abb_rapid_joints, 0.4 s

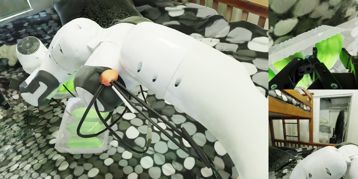R joints 65 72 -13 -58 -3 159 80, 492 729 45, 40 32 -86, 14 90 40, 45. Camera -250 176 724, 72 16 -67, 13 -99 -10
MoveAbsJ [64.8,72.1,-13.2,-58.5,-3.1,159.0,79.6], vmax, fine, tool0;
g_MoveTo 45.3;

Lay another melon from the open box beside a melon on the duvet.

MoveAbsJ [65.5,65.1,-13.2,-64.3,-3.3,157.9,78.6], vmax, fine, tool0;
g_MoveTo 4.8;
